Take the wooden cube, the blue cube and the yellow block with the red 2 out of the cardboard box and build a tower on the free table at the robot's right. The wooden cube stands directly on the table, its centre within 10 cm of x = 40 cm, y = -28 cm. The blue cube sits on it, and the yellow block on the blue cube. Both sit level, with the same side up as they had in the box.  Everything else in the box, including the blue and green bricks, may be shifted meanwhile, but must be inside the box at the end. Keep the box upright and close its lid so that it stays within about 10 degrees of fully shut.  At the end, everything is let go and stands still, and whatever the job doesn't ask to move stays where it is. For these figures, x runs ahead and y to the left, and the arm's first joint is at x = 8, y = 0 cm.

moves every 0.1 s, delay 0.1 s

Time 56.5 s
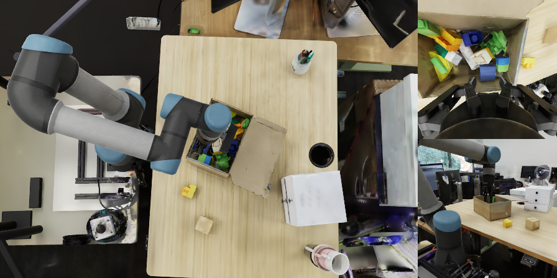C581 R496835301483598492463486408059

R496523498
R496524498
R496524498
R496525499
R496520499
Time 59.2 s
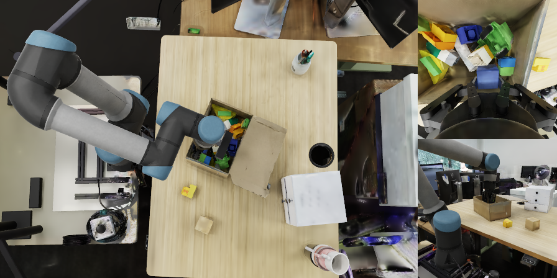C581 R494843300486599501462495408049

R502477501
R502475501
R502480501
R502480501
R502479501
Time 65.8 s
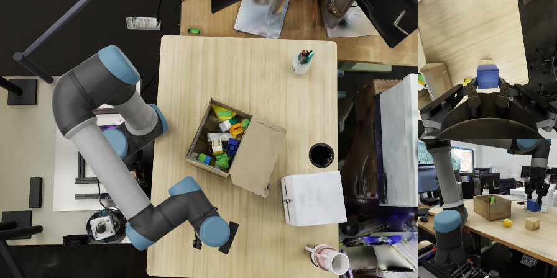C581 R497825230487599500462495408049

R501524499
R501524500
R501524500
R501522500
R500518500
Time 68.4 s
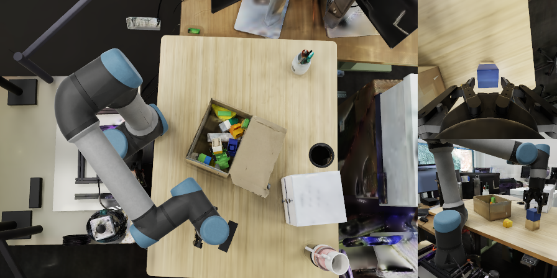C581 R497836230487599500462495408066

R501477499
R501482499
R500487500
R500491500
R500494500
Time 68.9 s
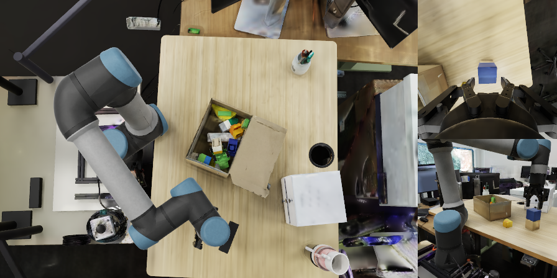C581 R497831230487599500462495408066

R500495500
R500496500
R500497500
R500497500
R500499500
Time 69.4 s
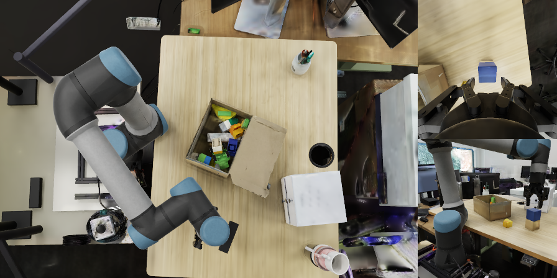C581 R497830230487599500462495408066

R500499500
R500500500
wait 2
R497499508
R489496530500500497500
R479495558500500493500
R470498583501500489500
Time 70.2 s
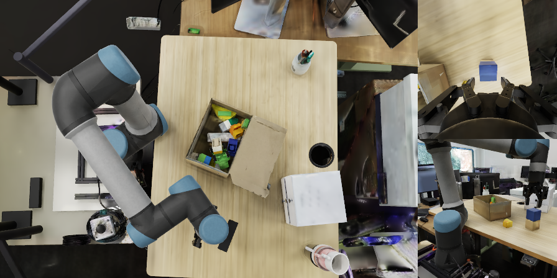C581 R496829232488599499462495408066

R466503593501500488500
R470507582501500489500
R478507559500500492500
R487507537500500495500
R493505520
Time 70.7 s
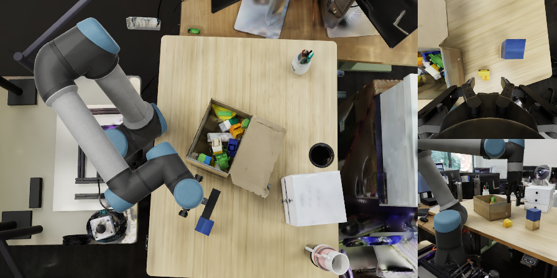C581 R487828255499600500461499408066

R497504510
R498503505
R499502503
R500502502
hold
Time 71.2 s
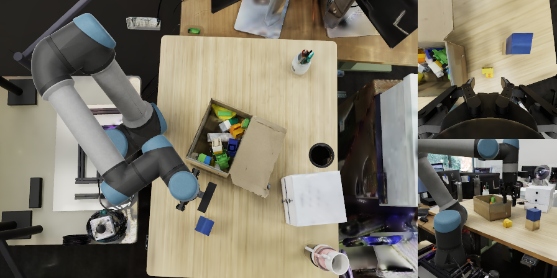C581 R486829258500600500461500408066

hold
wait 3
R500506499
R500512499
R500517499
R499521499
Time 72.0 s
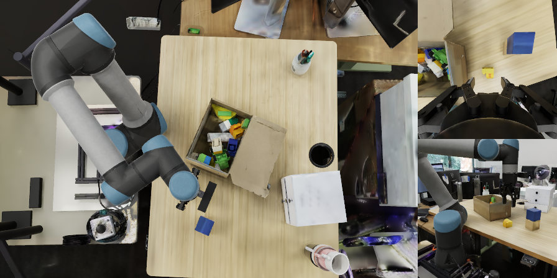C581 R486830259500600500461500408066

R499524499
R499522500
R499522499
R499523499
R499524499
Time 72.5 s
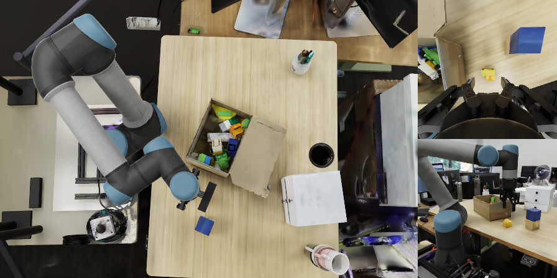C581 R486837259500600500461500408066

R499525499
R499525499
R499522499
R499522499
R499523499
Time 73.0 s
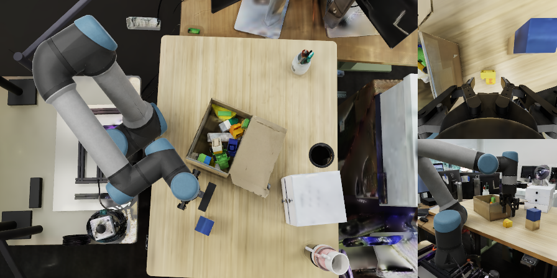C581 R486844259500600500461500408066

R499524499
R499525499
R499525499
R499522499
R499518499
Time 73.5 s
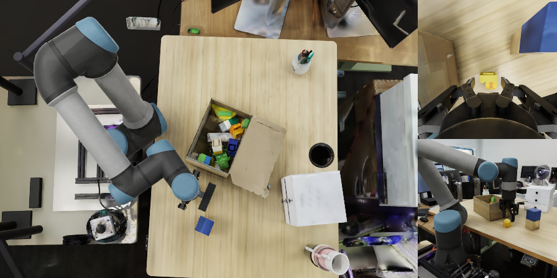C581 R486851259500600500461500408066

R499513499
R499509499
R500506499
R500504499500499500460
R500503499500499500460
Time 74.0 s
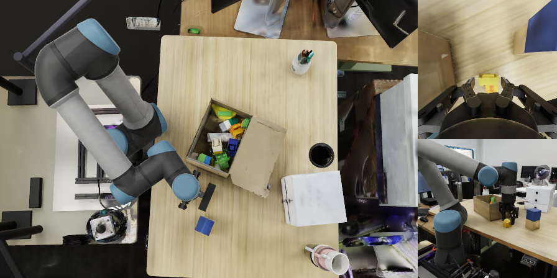C581 R486855259500600500461500408066

R499502499500500500460
hold
R499501499500500500460
R499500499500500500460
R499500500500500500460
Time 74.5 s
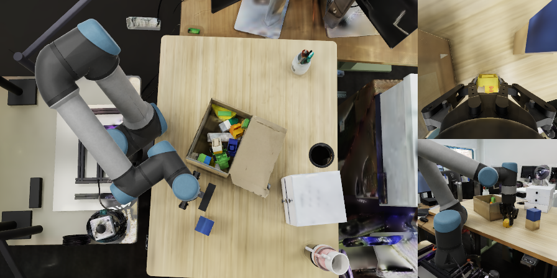C581 R486855259500600500462500408044

R499500500500500501460
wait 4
R500496500
R500492500
R500488500500492500490
R500484500500484500490
R500481500500476500490
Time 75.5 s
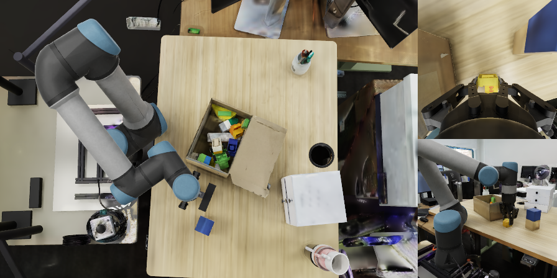C581 R486854259500600500465500407044

R501479499500471500490
R501478499500468500490
R501477499500467499490
R501477499500466499490
R501477499500466499490
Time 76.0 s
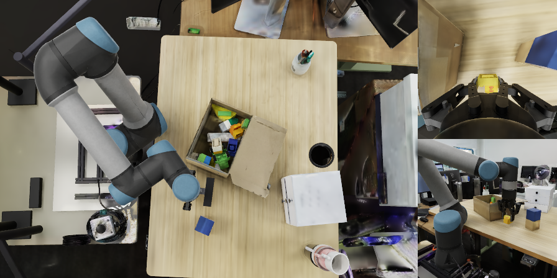C581 R486849259499600501491500400044

R500477499499466499490
R500477499499466499490
R500477499499466499490
R500477499499466500490
R501476499500466500490
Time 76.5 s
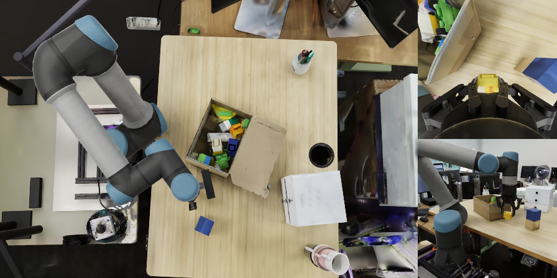C581 R486843259500600500527500404044

R501476499500466500490
R501476500500466500490
R501477500499466499490
R500477500499466499490
R500477500499466499490
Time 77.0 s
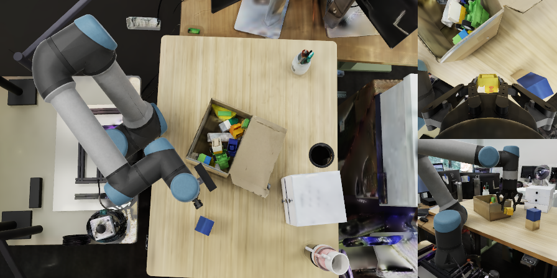C581 R486837259500600501558501419044

R500477500499466499490
R500477500500466500490
R501477500500466500490
R501477499500466500490
R501481499500474500490
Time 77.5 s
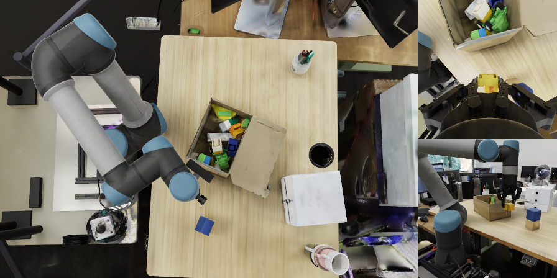C581 R486831259500600501583501444044

R500486500499483499490
R500491500499490499490
R500494500499495499490
R500496500
R500497500
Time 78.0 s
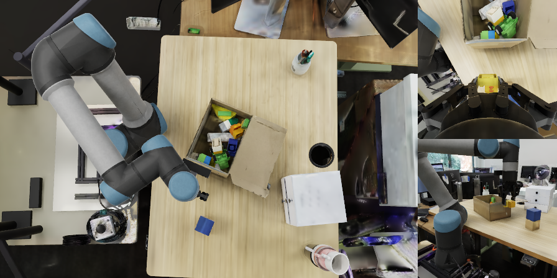C581 R486828259500600500592500460044

R500497499
R500498499
hold
hold
hold
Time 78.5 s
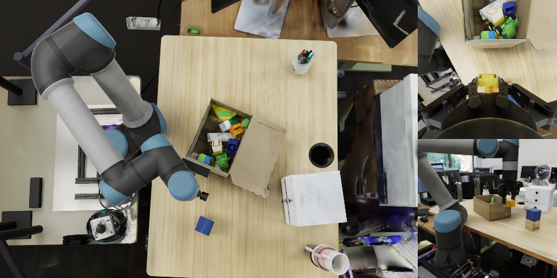C581 R486827259500600500592499461044

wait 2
R505499493
R515497473
R528496446
R539498421
R543501409
R538504417
R527505439
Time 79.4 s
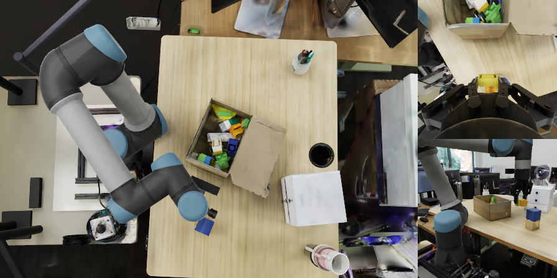C581 R494825243500600500592499461044

R517505462
R509504479
R505503490
R502502495
R501502498
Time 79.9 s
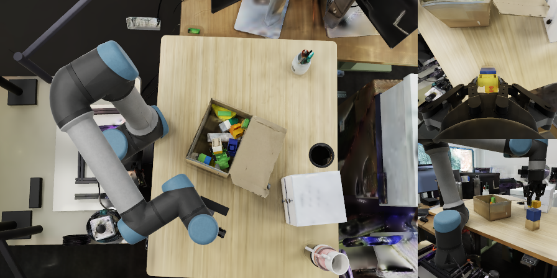C581 R499826231500600500592499461044

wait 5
R500502501
R500503501
R500505501
R500507501
R500508501
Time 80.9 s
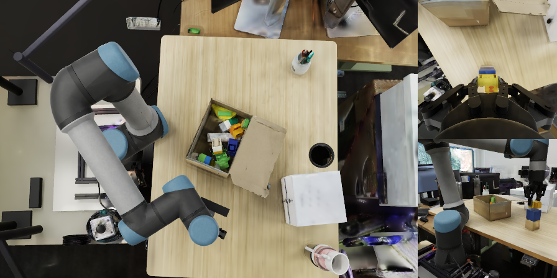C581 R500827230500600500592499461044

R500508501
R500506501500500501517
R500504501500500501517
R500503501500500501517
R500502501500500500517
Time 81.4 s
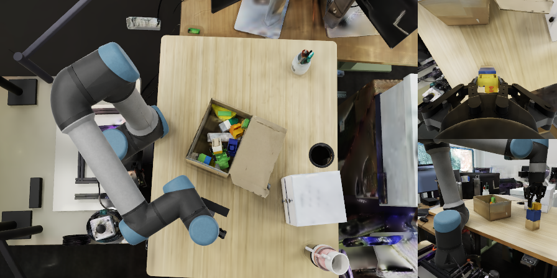C581 R500829230500600500592500461044

R500502501501500500517
hold
hold
hold
hold
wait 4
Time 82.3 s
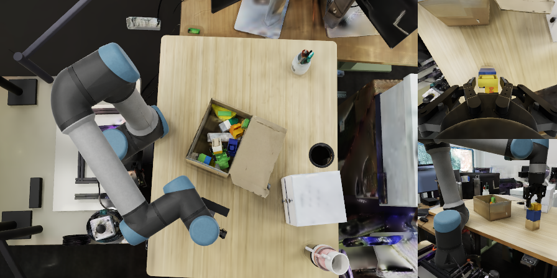C581 R500830231500600501592500461061

R500493501
R501488503
R502487503
R504485508
R506484511
R507484515
R508483517
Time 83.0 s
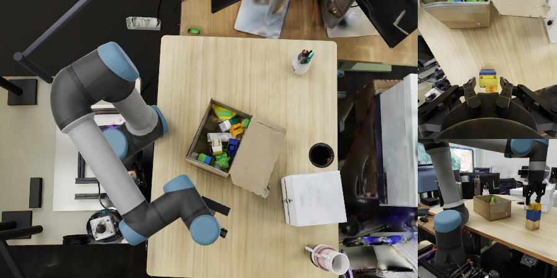C581 R500827232500600501592501461061

R508483519
R509482519
R509482520
R507485515
R505489511
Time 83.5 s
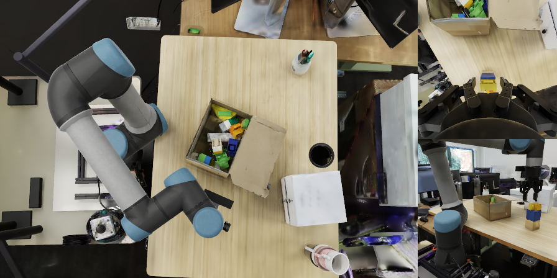C581 R502822237500600501592501461061

R504492507
R502495504
R502496502
R501496502
R501497501
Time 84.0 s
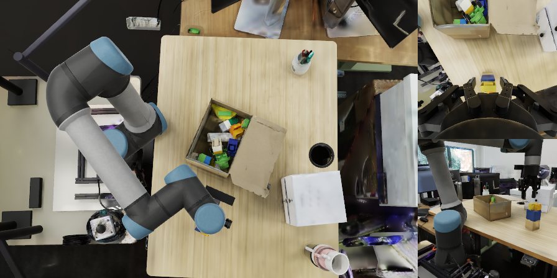C581 R503821239500600501592501461061

R501497501
hold
hold
hold
hold
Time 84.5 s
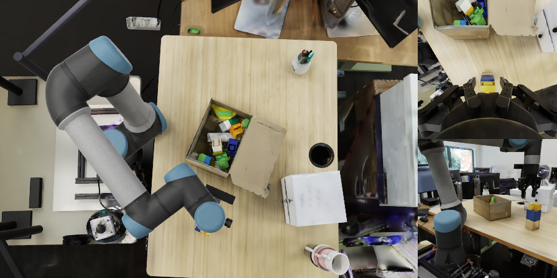C581 R503820239500600500592500461061

hold
R502504501502500500500
R511512507509498498500
R522522515519497495500
R536530524530496491500
R547535530539496487500
R556534532545498483500
R561529529547501481500
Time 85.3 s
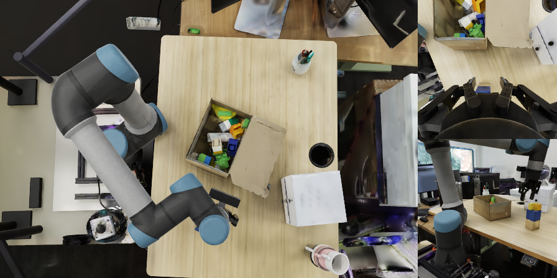C581 R511826245506597522593502464061

R561522523545504480500
R555515515540506481500
R543509508530506485500
R529505503520505490500
R517503500512503494500
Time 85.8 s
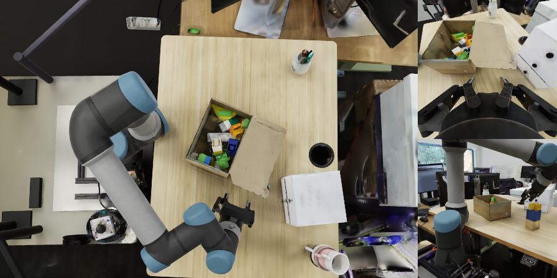C581 R528832252524577560593501462061

R508503499506502497500
R504502499503501499500
R501502498
R500502498
R500502498
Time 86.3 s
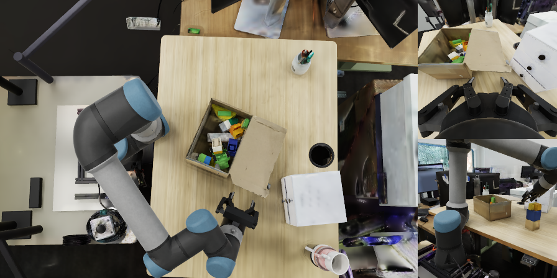C581 R531832252528571565592500461061

R500502499
hold
hold
hold
hold
R501504504500500500460
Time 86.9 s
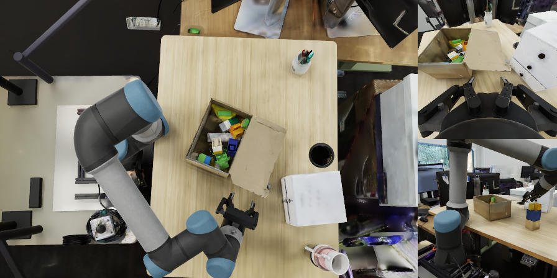C581 R531833252528571565592500460061

R503509508500500500460
R504513512500500500460
R505516515
R505514514500500500460
R505515515500500500464
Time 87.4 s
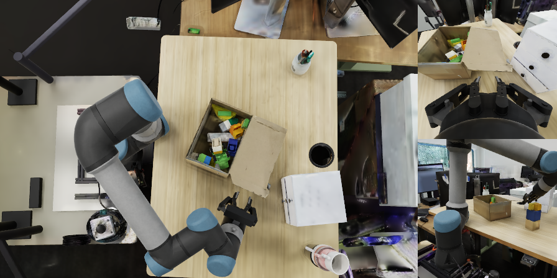C581 R531835254528571565592500460028

R505516516500500500478
R506517517501500500479
R506518518501500500485
R505516516
R506507515
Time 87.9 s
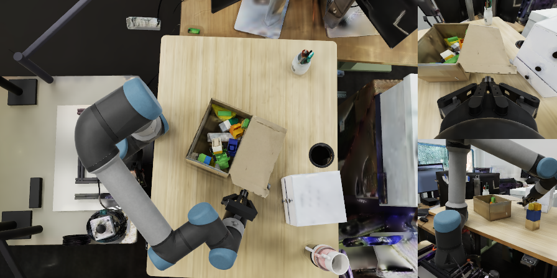C581 R533840258528571565592500460001

R508498514
R507494511
R506488508
R505483505
R504478504
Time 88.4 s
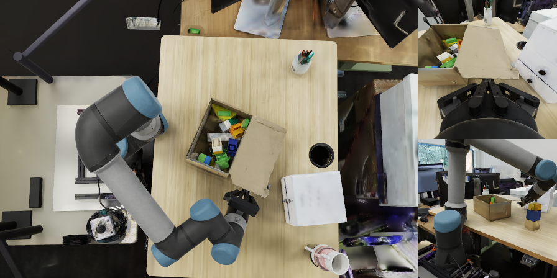C581 R535841261528570565592501460001

R504476503
R502474503
R499473503
R497473504
R496473504
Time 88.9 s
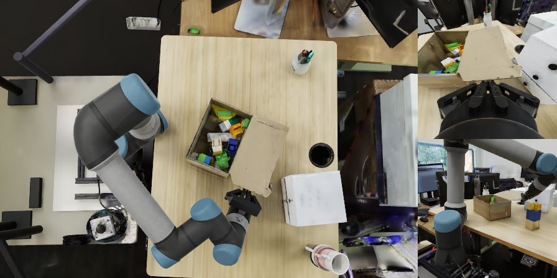C581 R535835261528570565592501460001

R496477504
R494478504
R491479505
R488479506
R486479506
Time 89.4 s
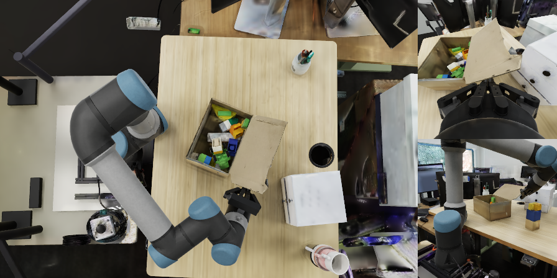C581 R534828263528570565592501460001

R485478507
R488483505
R487484506
R486486507
R483486509
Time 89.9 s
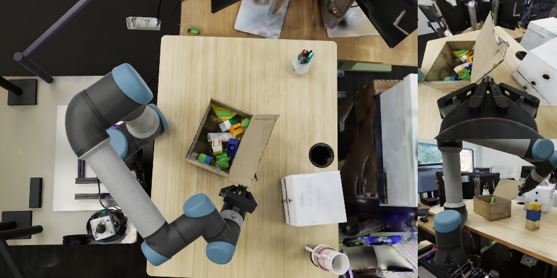C581 R530823264528570565592501460001

R481487510
R480487511
R482489510
R482490512
R481492513
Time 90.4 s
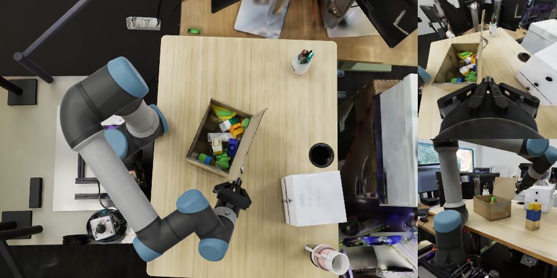C581 R525820267528570565592500460001

R481493514
R480493515
R481494514
R481495515
R481496516
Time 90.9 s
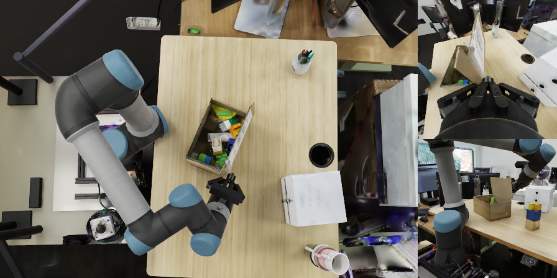C581 R520818270528570565592500460001

R481497517
R481497518
R481498519
R481500518
R480502518
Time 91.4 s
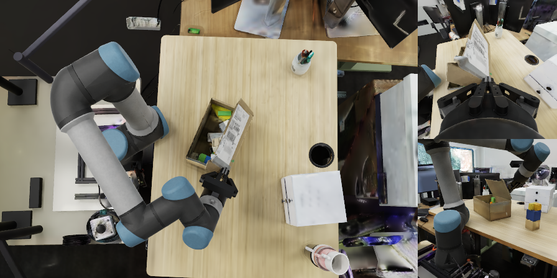C581 R515817275528570565592500460001

R480504517
R480506517
R480507517
R482506515
R483508513
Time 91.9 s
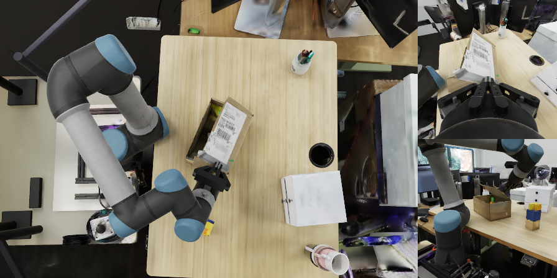C581 R509818279528570565592500460001

R483510512
R483513512
R483515512
R483515512
R485514511
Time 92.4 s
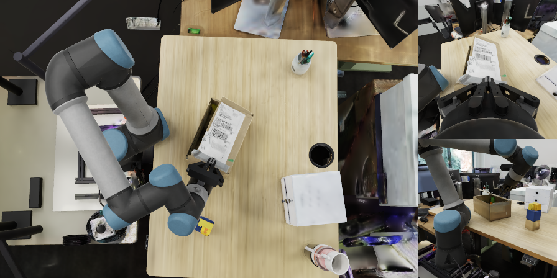C581 R504821283528570565592500460001

R487513509
R488513507
R491513505
R492512504
R495509503
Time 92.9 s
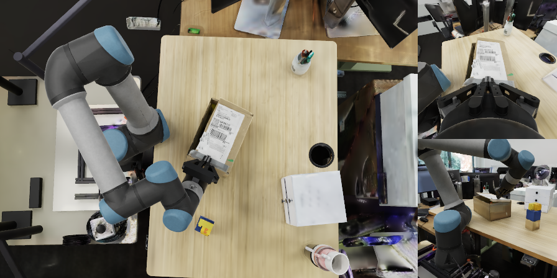C581 R501825285528570565592500460001

R496506502
R497498500
R497490498
R497486497
R496482495499500500540
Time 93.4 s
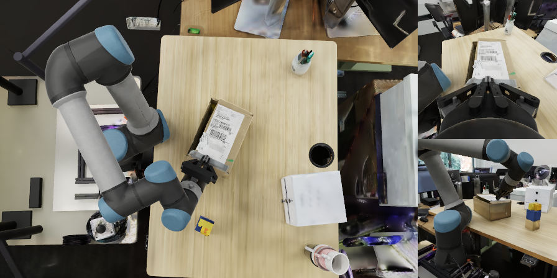C581 R500826285528570565592501460001

R496479494499500500540
R496478492499500500540
R495477492499500500540
R495476491499500500540
R495476491500500500540
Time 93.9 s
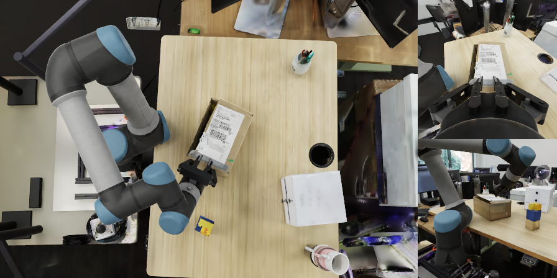C581 R499821283528571565592500460033

R495476491500499500540
R495477491500499500540
R496482493500499500538
R497488496500500500526
R498493498500500500511
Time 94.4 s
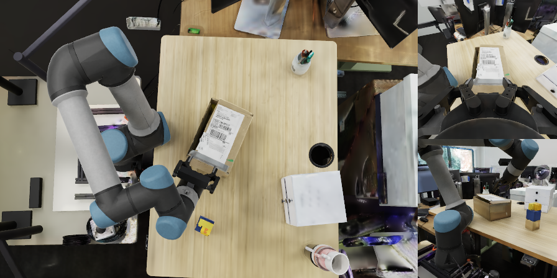C581 R498814280528571565592500460077

R499496499
R499498500
hold
hold
hold
